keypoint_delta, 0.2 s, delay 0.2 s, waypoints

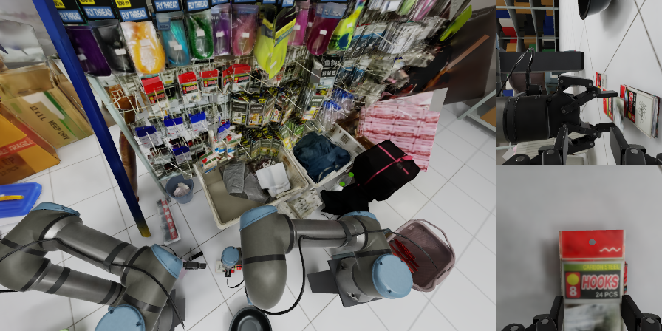R -9 1208 117, -1 100 -2, -1 -2 -100, 59. L -136 1136 99, 98 17 -1, -17 98 0, 44. Camera 1250, 7 84 54, 100 -8 0

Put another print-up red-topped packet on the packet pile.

R461495488499499490498500510 L500500500500499500499499500
